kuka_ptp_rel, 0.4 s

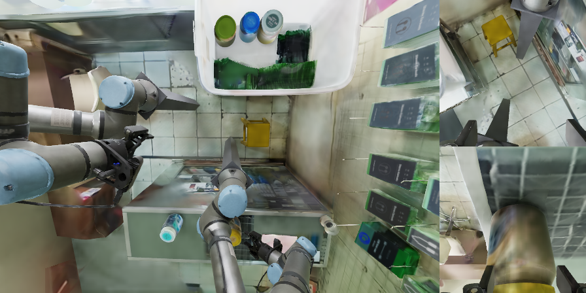R joints 190 -107 -131 -70 68 -27, -187 -605 384, -47 47 -74, -71 -71 1, 65. L joints -148 -42 -117 -101 88 15, -20 62 744, 6 -19 -98, -96 -29 0, 87. Camera 242 -41 1257, -18 -10 -98, 70 -71 -6

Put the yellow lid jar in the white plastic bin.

R: PTP_REL {A1 0.35, A2 -3.72, A3 -0.75, A4 4.39, A5 0.11, A6 -0.06}
R: GRIP(56.4)
L: GRIP(87.3)
